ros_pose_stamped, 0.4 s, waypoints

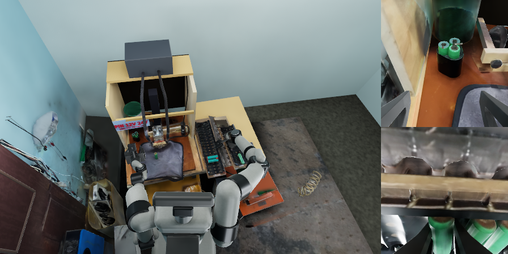R 527 -298 28, 7 -20 -98, 94 34 0, 18. L 453 308 91, 92 23 -33, 25 -97 0, 65. Camera -193 -10 1291, 56 -1 -83, 1 -100 2
right_pose: {position: {x: 0.5268, y: -0.2984, z: 0.0281}, orientation: {x: 0.572, y: 0.813, z: -0.062, w: 0.089}}
right_gripper: {position: 0.0178}
left_pose: {position: {x: 0.4533, y: 0.3079, z: 0.0912}, orientation: {x: -0.808, y: -0.102, z: -0.575, w: 0.073}}
left_gripper: {position: 0.0651}

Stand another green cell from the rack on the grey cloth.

right_pose: {position: {x: 0.5181, y: -0.2778, z: 0.0814}, orientation: {x: 0.595, y: 0.801, z: -0.020, w: 0.065}}
right_gripper: {position: 0.0000}
left_pose: {position: {x: 0.4534, y: 0.3076, z: 0.0911}, orientation: {x: -0.808, y: -0.102, z: -0.575, w: 0.072}}
left_gripper: {position: 0.0657}
